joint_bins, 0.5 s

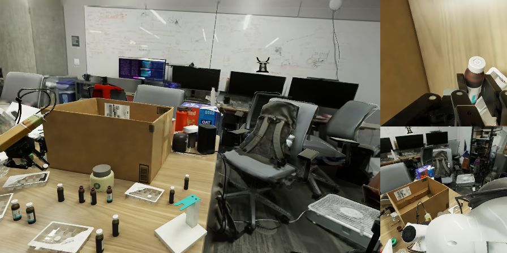R joints 82 51 -43 -119 1 163 -25, 530 319 81, 44 -29 -85, -85 17 -50, 17. Camera 27 -302 449, 95 17 -27, 20 -97 9

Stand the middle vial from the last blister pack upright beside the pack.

126 145 125 150 99 92 97 1
